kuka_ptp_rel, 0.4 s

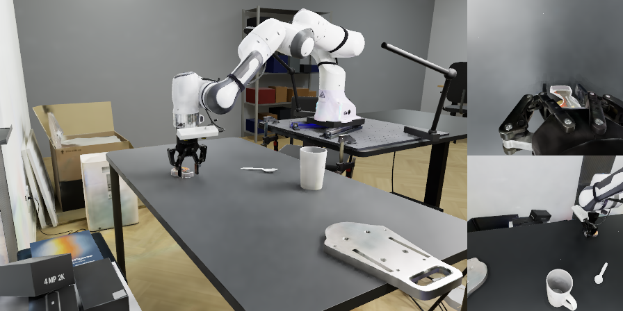R joints 16 74 -18 -60 23 130 88, 745 54 17, -1 0 -100, 100 -7 -1, 59. Camera 1274 1206 417, -51 -82 -26, -85 53 0

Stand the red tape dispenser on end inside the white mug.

PTP_REL {A1 -0.06, A2 -0.01, A3 0.03, A4 0.04, A5 -0.07, A6 -0.05, A7 0.02}
GRIP(58.3)
